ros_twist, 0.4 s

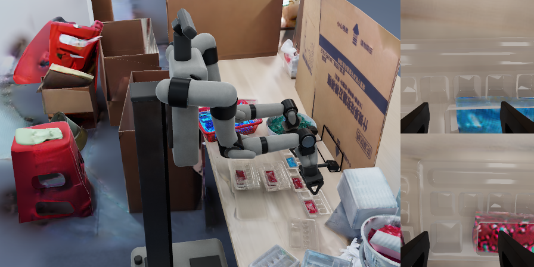R 524 -123 64, 23 1 -97, 1 -100 -1, 51. L 543 146 46, 24 -2 -97, -2 -100 1, 51. Base. Camera -132 -1434 1283, 13 82 -56, 99 -15 0

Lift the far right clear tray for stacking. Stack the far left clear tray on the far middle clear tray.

right_twist: {linear: {x: 0.013, y: 0.000, z: -0.026}, angular: {x: 0.01, y: 0.00, z: 0.00}}
right_gripper: {position: 0.052}
left_twist: {linear: {x: 0.004, y: -0.005, z: 0.001}, angular: {x: -0.01, y: -0.01, z: 0.00}}
left_gripper: {position: 0.052}
cmd_vel: {linear: {x: 0.000, y: 0.000}, angular: {z: 0.000}}
